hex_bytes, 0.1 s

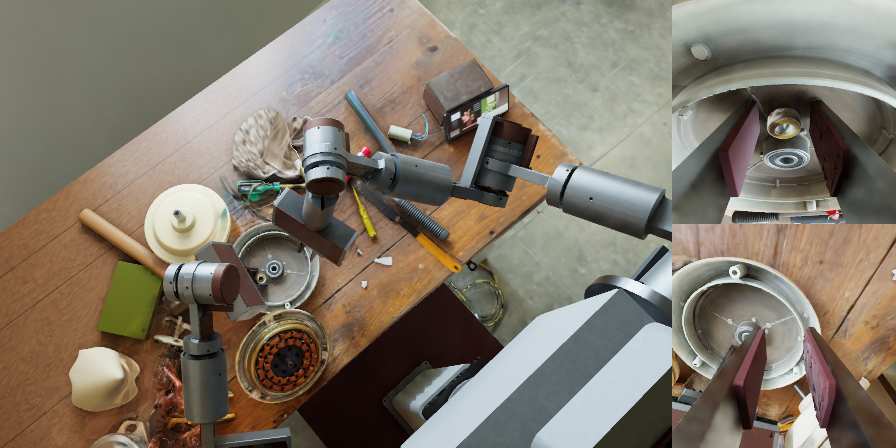R -57 1094 254, -14 98 -13, 84 4 -55, 22. L -170 1186 211, 29 94 18, -52 0 86, 31. Camera 1206, 0 96 27, 100 0 0

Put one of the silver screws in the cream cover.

82B82481A7F1824729BCF800800800800800800A47
